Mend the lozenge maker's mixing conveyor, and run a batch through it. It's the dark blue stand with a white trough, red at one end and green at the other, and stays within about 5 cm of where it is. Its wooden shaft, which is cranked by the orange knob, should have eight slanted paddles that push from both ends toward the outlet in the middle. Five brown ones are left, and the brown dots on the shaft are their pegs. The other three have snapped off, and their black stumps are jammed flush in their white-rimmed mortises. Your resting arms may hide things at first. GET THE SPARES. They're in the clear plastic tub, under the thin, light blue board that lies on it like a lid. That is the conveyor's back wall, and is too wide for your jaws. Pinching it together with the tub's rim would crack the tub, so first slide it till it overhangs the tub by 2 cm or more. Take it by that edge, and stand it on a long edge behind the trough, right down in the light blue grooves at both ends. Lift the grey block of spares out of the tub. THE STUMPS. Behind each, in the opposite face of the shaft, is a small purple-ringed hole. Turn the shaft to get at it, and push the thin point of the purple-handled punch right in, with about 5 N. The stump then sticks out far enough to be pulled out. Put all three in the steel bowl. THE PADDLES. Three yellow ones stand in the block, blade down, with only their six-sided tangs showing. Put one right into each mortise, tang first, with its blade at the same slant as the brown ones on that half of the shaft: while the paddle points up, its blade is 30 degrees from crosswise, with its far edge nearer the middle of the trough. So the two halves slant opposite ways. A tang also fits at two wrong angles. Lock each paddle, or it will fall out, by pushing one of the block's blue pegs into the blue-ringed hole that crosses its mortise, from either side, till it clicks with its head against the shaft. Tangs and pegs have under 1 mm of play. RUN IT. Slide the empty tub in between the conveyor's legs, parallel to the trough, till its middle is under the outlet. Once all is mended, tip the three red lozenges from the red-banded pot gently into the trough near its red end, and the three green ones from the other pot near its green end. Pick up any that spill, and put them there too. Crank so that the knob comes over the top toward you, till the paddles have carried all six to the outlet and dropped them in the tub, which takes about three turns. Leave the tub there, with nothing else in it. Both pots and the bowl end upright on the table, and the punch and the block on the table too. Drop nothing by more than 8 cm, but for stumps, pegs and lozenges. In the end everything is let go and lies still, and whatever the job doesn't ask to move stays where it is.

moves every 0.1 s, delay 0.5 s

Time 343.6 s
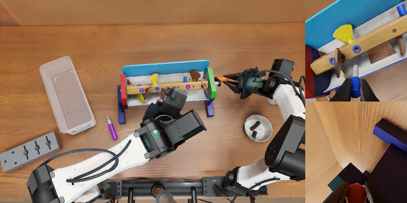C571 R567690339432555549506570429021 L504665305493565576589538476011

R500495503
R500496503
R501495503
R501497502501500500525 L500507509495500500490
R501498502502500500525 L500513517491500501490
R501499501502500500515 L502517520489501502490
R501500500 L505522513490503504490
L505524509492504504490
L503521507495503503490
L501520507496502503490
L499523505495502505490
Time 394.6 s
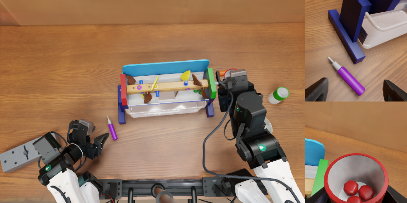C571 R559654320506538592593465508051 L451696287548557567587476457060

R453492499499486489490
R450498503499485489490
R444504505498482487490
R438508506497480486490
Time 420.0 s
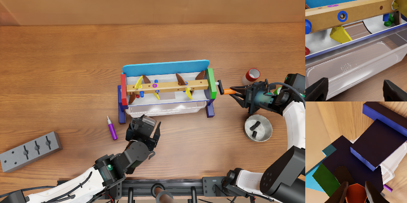C571 R569682323433555551506572431021 L498688296537539584591500459060

R502498539504499500490
R501491540505499500490
R501485540505499500490
R501479537504499500490
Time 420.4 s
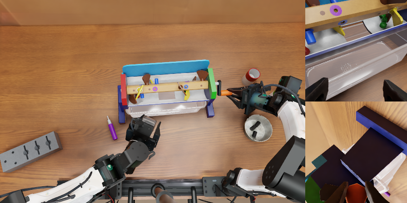C571 R569691326433555550506571430021 L498688296537539584591500459060

R501475535504499500490
R501472529504499500490
R502472524504499500490
R502469517505499499490
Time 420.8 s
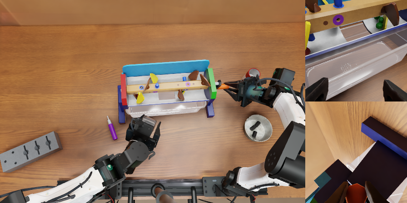C571 R568693334433555549506570429021 L498688296537539584591500459060

R502462515507499499490
R505459510508500499490
R509456505508501499490
R507462494507501500490
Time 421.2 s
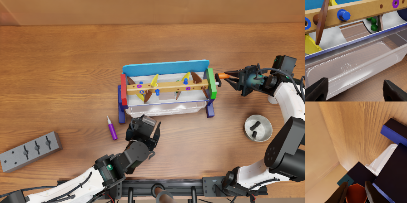C571 R567686341433555549506571430021 L498688296537539584591500459060

R504471484505500501490
R504477479504500501490
R504482476504500501490
R504489474503500501490
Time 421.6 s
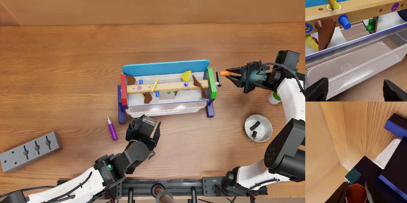C571 R568682341433556548506569428021 L498688296537539584591500459060

R504494474
R504501475
R504505476
R502510480
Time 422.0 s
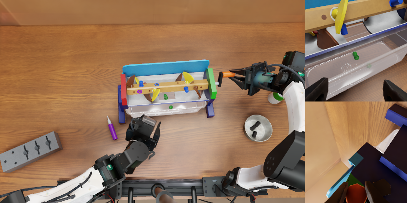C571 R568675336433556549506570429021 L498688296537539584591500459060

R501511485502499501490
R500510489
R500509492
R499509494
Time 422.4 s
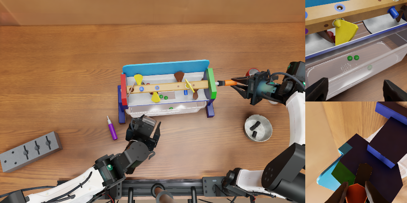C571 R569676326433555549506570429021 L498688296537539584591500459060

R499510495500498501490
R499511495
R500513495
R500515495
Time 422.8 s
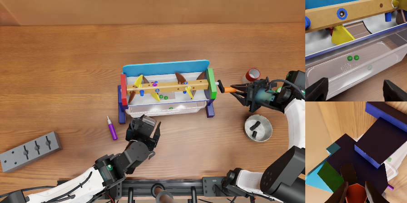C571 R569680323433555550506571430021 L498688296537539584591500459060

R500514495
R500512496
R500510496498499501490
R500510496497499501490
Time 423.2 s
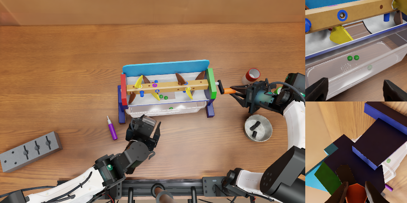C571 R569681323433554551506572431021 L498688296537539584591500459060

R500510496497499501490
R500510496498499501490
R500509497
R500508497
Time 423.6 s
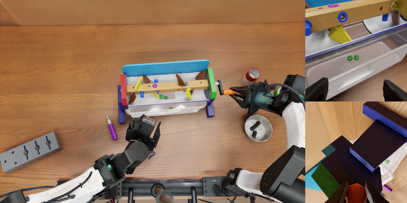C571 R569683323433554551506572431021 L498688296537539584591500459060

R500507497
R500507497
R496514501499497501490
R493521504499497501490
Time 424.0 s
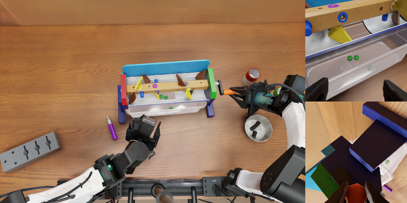C571 R569683323433554551506572431021 L498688296537539584591500459060

R494525509498497501490
R493523514
R495512525501498499490
R497502535503499498490
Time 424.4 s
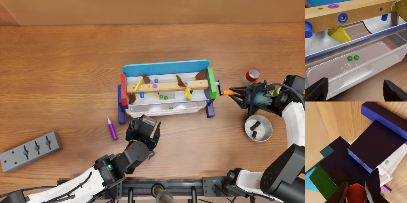C571 R569684322433554550506572431021 L498688296537539584591500459060

R497496538503499498490
R496491540503499498490
R495484538504499499490
R495480537504499499490
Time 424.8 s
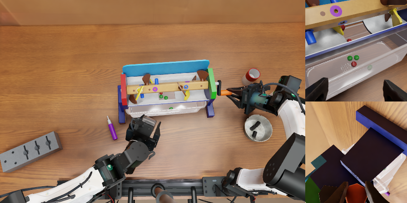C571 R569691326432554549506572431021 L498688296537539584591500459060

R495475534504499499490
R495471531504499499490
R496465525505499498490
R496458521506499498490
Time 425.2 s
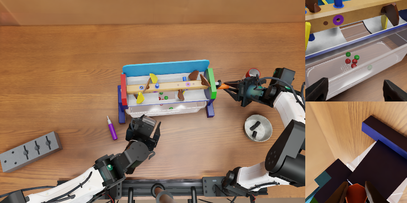C571 R568693335432554549506571430021 L498688296537539584591500459060

R498456516507499498490
R500455512507500498490
R502454505508500498490
R503451500509500498490
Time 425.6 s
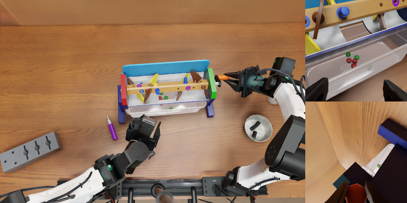C571 R567687341432555549506571430021 L498688296537539584591500459060

R502459488508500499490
R500470478506500500490
R500479473505500500490
R501485472503500499490
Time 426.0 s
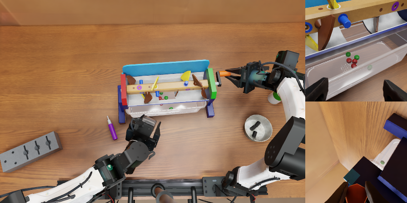C571 R567682341432556547507568427021 L498688296537539584591500459060

R502493473
R502499475
R502504478503500499490
R502508480503500499490
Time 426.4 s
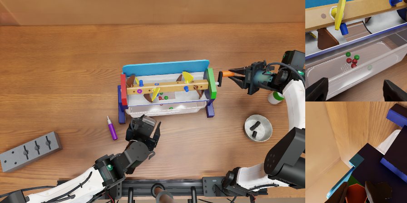C571 R568675335432554549506571430021 L498688296537539584591500459060

R501512485
R500513489503500499490
R499515495502500500490
R498521498500499500490
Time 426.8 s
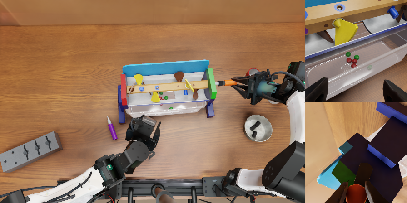C571 R569676326432554549506571430021 L498688296537539584591500459060

R496523503
R494526508
R496517519499499499490
R497507526501499498490
